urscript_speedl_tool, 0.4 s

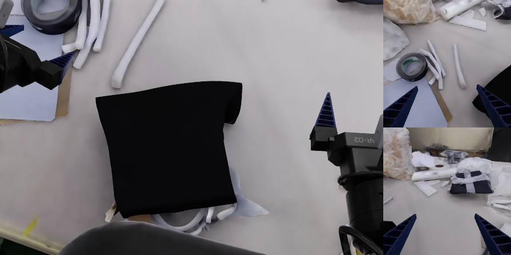R 264 639 252, 7 24 97, 100 -2 -6, 103. L -246 667 369, 40 60 69, 87 -2 -49, 103. Camera 872, 0 95 31, 100 0 0

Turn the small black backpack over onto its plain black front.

speedl(in_tool([-0.070, -0.026, -0.074, 0.30, 0.03, -0.41]), a=5) # right
rq_move(48) # right
speedl(in_tool([-0.003, -0.024, -0.003, 0.00, 0.00, 0.00]), a=5) # left
rq_move(0) # left
